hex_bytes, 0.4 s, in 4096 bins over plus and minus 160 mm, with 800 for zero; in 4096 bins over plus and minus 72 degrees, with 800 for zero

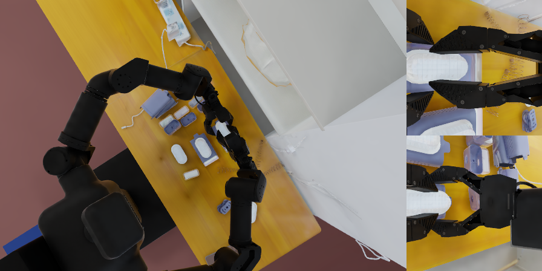R 102 1216 72, -32 77 55, 86 -2 51, 37. L 94 1265 83, 31 81 -51, -86 0 -51, 76. Camera 1287, 1 100 4, 100 -1 0

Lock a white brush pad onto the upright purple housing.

8187EE7D58007FF7FFFFF7F480880C800804805AE0
